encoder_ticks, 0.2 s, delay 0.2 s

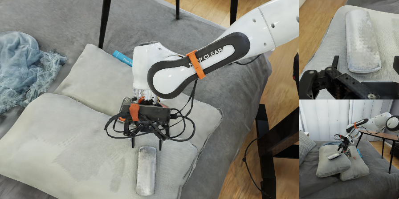R joints -1 60 14 -65 38 120 82, 743 252 -175, -5 69 -72, 99 -6 -12, 88. Camera 716 499 682, 3 -45 -89, -100 -8 0
2033,2733,2206,1305,2479,3411,2977,88

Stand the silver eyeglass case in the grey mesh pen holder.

2032,2740,2211,1307,2485,3415,2980,88
